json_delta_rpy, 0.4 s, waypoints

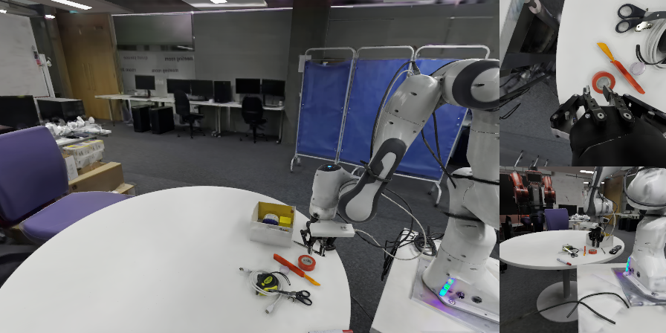R 392 158 64, -1 0 -100, 77 64 -1, 36. Camera 147 882 681, 58 -73 -37, -77 -63 4

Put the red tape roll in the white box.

{"arm": {"position": {"x": 3.0, "y": 1.1, "z": -47.0}, "rotation": {"roll": 0.1, "pitch": -0.5, "yaw": 0.0}}}
